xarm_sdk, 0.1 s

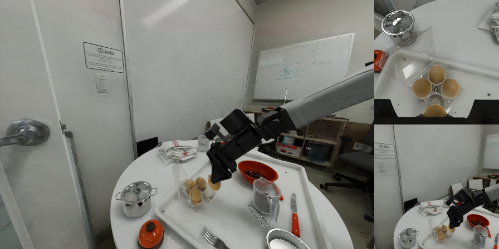R 573 181 115, 64 22 -73, 32 -95 0, 35. Camera 411 535 400, 62 -74 -25, -76 -64 2
arm.set_servo_cartesian([572.8, 180.9, 115.2, 180.0, -42.8, 18.8])
arm.set_gripper_position(399)

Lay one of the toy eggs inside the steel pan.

arm.set_servo_cartesian([540.6, 188.0, 148.0, 180.1, -43.3, 20.1])
arm.set_gripper_position(355)
